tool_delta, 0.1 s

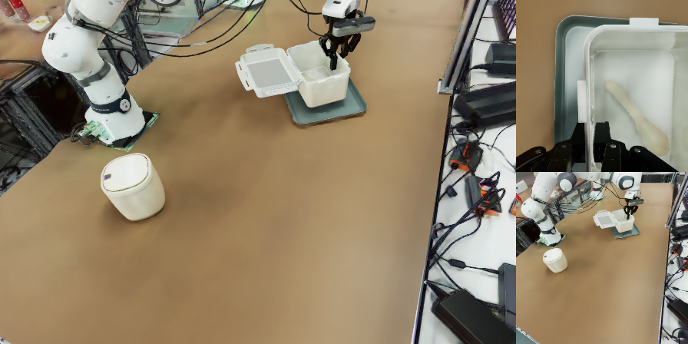R 184 637 994, -6 100 -1, -97 -6 -24, 4. Camera 743, -9 75 65, 99 12 0

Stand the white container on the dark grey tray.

R501500499500500500496
